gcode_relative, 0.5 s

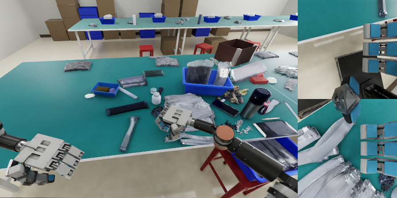R 546 -100 39, 1 -8 -100, -92 -39 2, 13, tips -98 -71 132, -87 -92 122, -62 -109 119, -37 -124 115. L 310 350 81, 4 -3 -100, 31 -95 4, 18, tips -99 70 133, -89 99 125, -63 115 123, -35 126 115. Base. Head 0 41. Camera 126 1 652, 75 0 -66, 0 -100 1

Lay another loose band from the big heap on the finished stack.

T1 G91 G1 X-2.1 Y-1.6 Z-1.8 A-0.3 B1.8 C2.4 S14.7
T2 G91 G1 X0.0 Y0.0 Z0.0 A0.0 B0.0 C0.0 S18.8
